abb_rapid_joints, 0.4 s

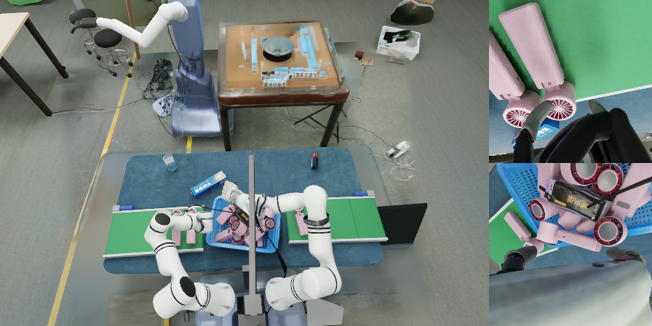R joints 101 -69 37 -99 59 52 -145, 408 13 257, 4 -45 -89, 58 74 -35, 86, tips -1 77 139, -12 149 155, -14 79 84, -31 80 76, -48 86 70. L joints -66 -89 -25 -83 -47 105 41, 389 376 116, 42 -6 -91, 26 96 6, 47, tips 16 86 130, 34 131 146, 27 79 92, 41 82 81, 57 89 63. Camera -125 12 1394, 54 -3 -84, -8 -100 -2
T_ROB_R: MoveAbsJ [101.0,-69.2,36.9,-98.6,59.2,51.8,-145.0], vmax, fine, tool0;
T_ROB_R: g_MoveTo 86.1;
T_ROB_R: Set_thumb [-0.6,76.9,138.9];
T_ROB_R: Set_index [-11.5,149.4,154.8];
T_ROB_R: Set_middle [-14.2,79.4,83.9];
T_ROB_R: Set_ring [-30.9,80.0,76.0];
T_ROB_R: Set_little [-47.9,85.6,69.7];
T_ROB_L: MoveAbsJ [-65.9,-89.2,-25.3,-82.8,-46.9,105.1,41.1], vmax, fine, tool0;
T_ROB_L: g_MoveTo 47.3;
T_ROB_L: Set_thumb [16.0,85.9,130.2];
T_ROB_L: Set_index [33.9,131.3,146.2];
T_ROB_L: Set_middle [27.4,78.8,92.4];
T_ROB_L: Set_ring [41.2,81.7,80.5];
T_ROB_L: Set_little [57.1,89.1,63.3];

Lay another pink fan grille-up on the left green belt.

T_ROB_R: MoveAbsJ [86.2,-79.0,34.6,-105.3,21.2,53.2,-123.9], vmax, fine, tool0;
T_ROB_R: g_MoveTo 92.5;
T_ROB_R: Set_thumb [-0.6,77.4,138.6];
T_ROB_R: Set_index [-11.6,149.3,154.8];
T_ROB_L: MoveAbsJ [-65.8,-89.2,-25.3,-82.9,-46.9,105.0,41.1], vmax, fine, tool0;
T_ROB_L: g_MoveTo 54.1;
T_ROB_L: Set_thumb [16.0,86.0,130.1];
